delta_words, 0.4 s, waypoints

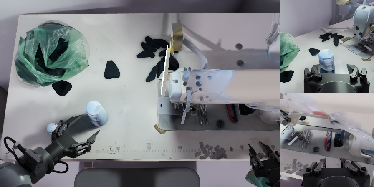R 341 999 180, -13 67 74, 98 -3 20, 34. L -151 972 237, 54 51 67, 77 0 -63, 72. Camera 1091, 0 95 32, 100 0 0

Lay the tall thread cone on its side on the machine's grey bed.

R right 0 open 1 L left 17 up 3 away 11 tipaway 1 ccw 1 open 1
